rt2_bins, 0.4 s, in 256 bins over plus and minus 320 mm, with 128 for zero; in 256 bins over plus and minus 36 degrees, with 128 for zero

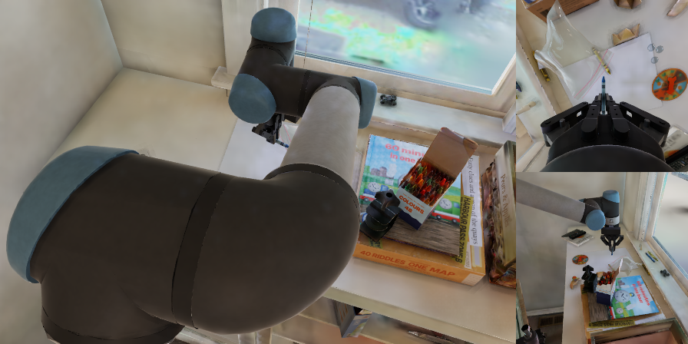R 745 172 89, 6 0 -100, -97 25 -6, 7. Camera 157 3 770, 56 20 -80, 32 -95 0

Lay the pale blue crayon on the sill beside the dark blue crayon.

0 129 120 136 127 122 152 255
